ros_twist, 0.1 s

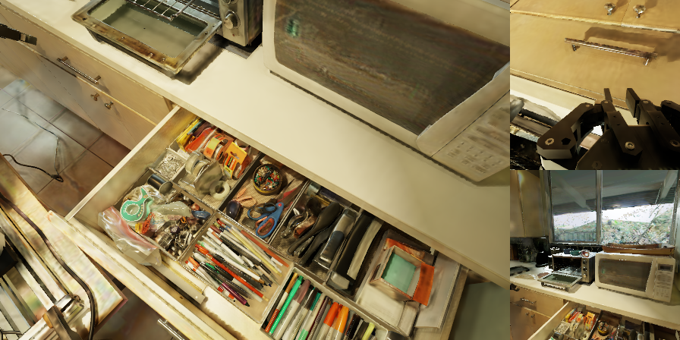R 426 400 221, 65 -29 -70, 2 93 -36, 26. Camera 312 -543 757, 34 29 -89, 64 -77 0

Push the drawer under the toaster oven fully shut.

twist: {linear: {x: 0.000, y: 0.000, z: 0.000}, angular: {x: 0.00, y: 0.00, z: 0.00}}
gripper: {position: 0.026}
